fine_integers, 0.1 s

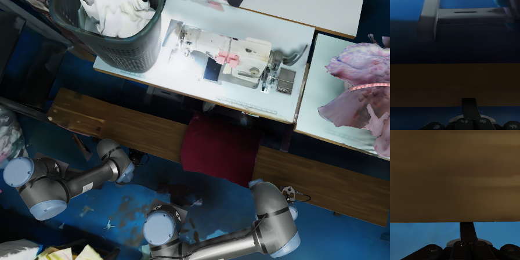R 314 -825 413, 26 -4 -97, 7 -100 6, 0. L 354 70 147, 82 7 -56, 9 -100 0, 0. Camera 170 -370 2155, 19 7 -98, 36 -93 0
31446,-82515,41329,30588,1192,3992,9,35413,6961,14747,-27395,-1202,-14463,0

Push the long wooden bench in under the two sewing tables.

31445,-82487,41328,30585,1220,4011,9,35404,7340,14733,-27405,-1197,-14442,0
